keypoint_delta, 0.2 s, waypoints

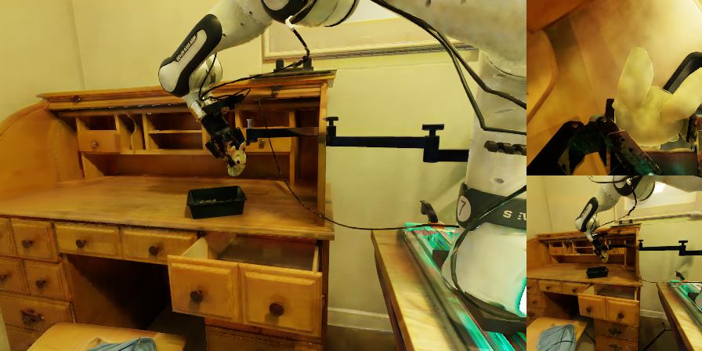R -83 115 828, 52 85 -11, -61 27 -75, 52. Camera 266, 0 20 98, 100 3 0

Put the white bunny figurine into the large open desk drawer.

R478492473467517465511495531
